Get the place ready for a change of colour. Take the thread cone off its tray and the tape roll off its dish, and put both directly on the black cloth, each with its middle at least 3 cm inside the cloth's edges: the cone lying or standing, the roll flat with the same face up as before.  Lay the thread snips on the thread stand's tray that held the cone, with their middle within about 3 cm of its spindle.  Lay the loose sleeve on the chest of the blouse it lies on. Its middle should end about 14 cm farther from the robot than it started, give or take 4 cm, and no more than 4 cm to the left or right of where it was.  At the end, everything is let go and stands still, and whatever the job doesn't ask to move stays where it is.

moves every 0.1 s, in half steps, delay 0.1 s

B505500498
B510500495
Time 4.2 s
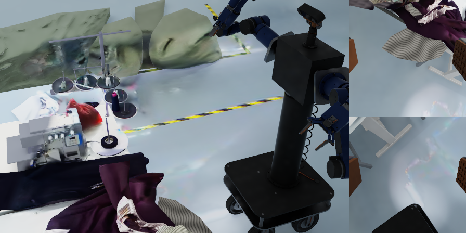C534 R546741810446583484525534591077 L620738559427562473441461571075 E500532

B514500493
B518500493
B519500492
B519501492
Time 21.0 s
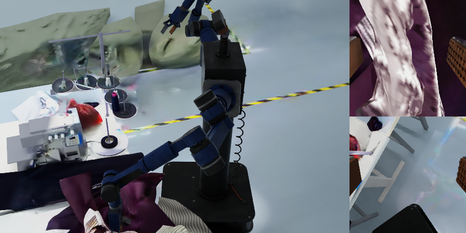C534 R481741820444583505556534575077 L440839528500600500494500400071 E500532

L500500500
hold
hold
L500488500
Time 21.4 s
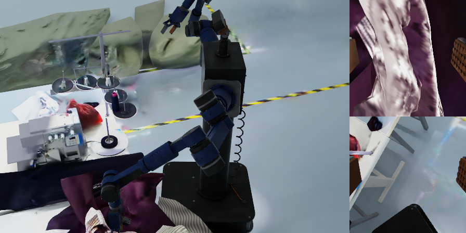C534 R481741820444583505556534575077 L440839528500600500494500400074 E500532

L500474500
L498440500
L498412498
L492392510500504504500
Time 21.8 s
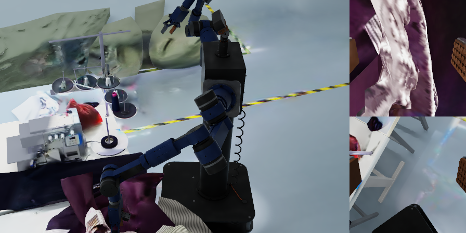C534 R481741820444583505556534575077 L441827528500600500494500400074 E500532

L490380522502508504500
L483392552506520506486
L477408578510532506486
L475426596512540508490
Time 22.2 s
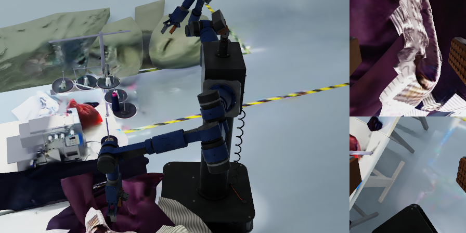C534 R481741820444583505556534576077 L439807536499600503483503402066 E500532

L474438610512544510500
L476444614512546508500
L474446616514546508500
L476446616514546508500
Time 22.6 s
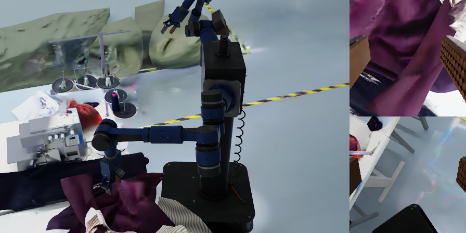C534 R481741820444583505556534576077 L434792563496599515447511416059 E500532

L478448614512546508500
L478448616512546508500
L476446616512546506500
L478446616512546506500
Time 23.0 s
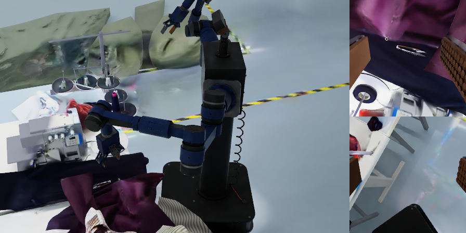C534 R481741820444583505556534576077 L430782585498597525423514438059 E500532

L478448616514546508500
L478448616514546508500
L480448618512546508500
L480448616512546506500
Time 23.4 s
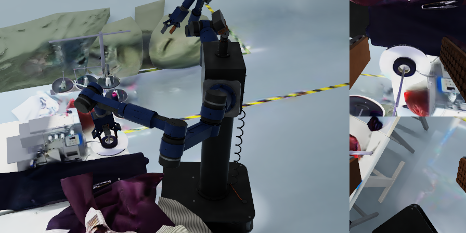C534 R481741820444583505556534576077 L424769614504593535404513475059 E500532

L480448616512546506500
L478448618512546508500
L480448618512546508500
L480448618512546506500
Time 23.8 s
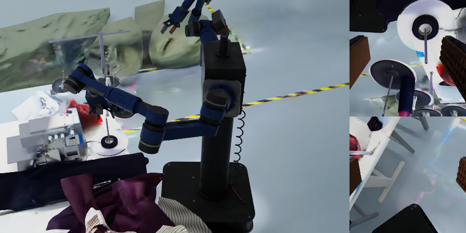C534 R481741820444583505556534576077 L419757639513590541401508512059 E500532

L482448618512546506500
L483456606512540506500
L485462594510536504500
L491474564506524504500
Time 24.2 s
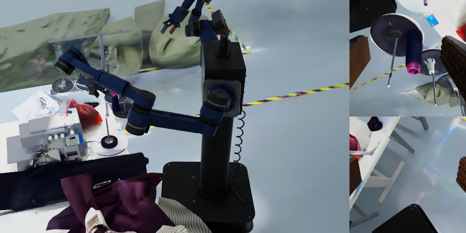C534 R481741820444583505556534576076 L415748659522587543408503540059 E500532

L497486542504514502500
L498494518502506500500
L500500508
hold
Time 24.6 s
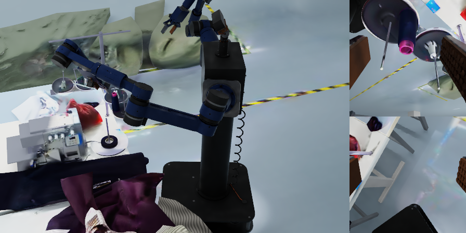C534 R481741821444583505557534575076 L414745666525587543413501549059 E500532

hold
L504510508
L508520516
L517540532
L525558546
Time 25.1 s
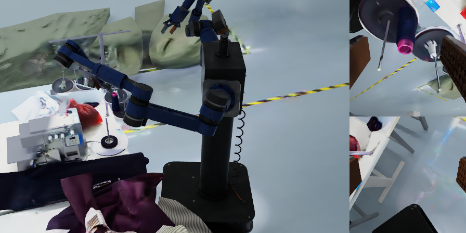C534 R481741821444583505557534575076 L416747670524587544412500548059 E500532

L527560542500502500500
L523556536
L519552530
L518552526
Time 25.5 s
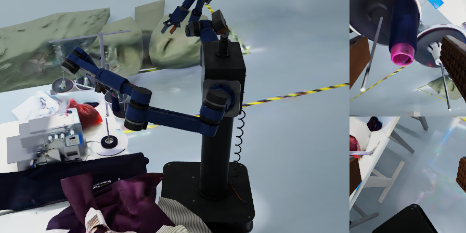C534 R481741821444583505557534575076 L421761679524586544413500549059 E500532

L514540520
L510530514
L504516506498502500460
L502504500498502500460
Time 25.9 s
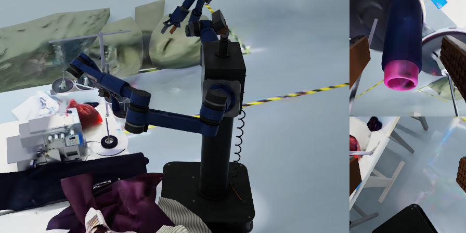C534 R481741821444583505557534575076 L423767682525587544413500549054 E500532

L500500502500500500470
L500500500502500500490
L500502500500500500490
L500502500500500500490
